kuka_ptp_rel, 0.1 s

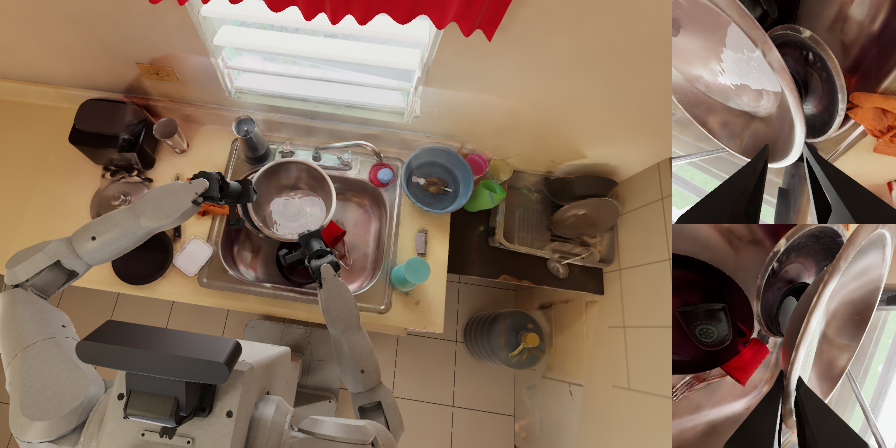R joints 9 -20 21 121 72 1 58, 471 -67 222, 61 39 -70, 62 32 72, 9. L joints 44 51 -61 -110 -43 -24 67, 551 117 282, 28 -26 -92, -14 94 -31, 38. Camera 198 -197 1304, 28 4 -96, 14 -99 0

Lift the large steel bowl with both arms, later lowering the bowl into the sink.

R: GRIP(0.0)
L: PTP_REL {A1 0.00, A2 0.04, A3 0.00, A4 -0.07, A5 0.01, A6 0.05, A7 0.02}
L: GRIP(40.1)
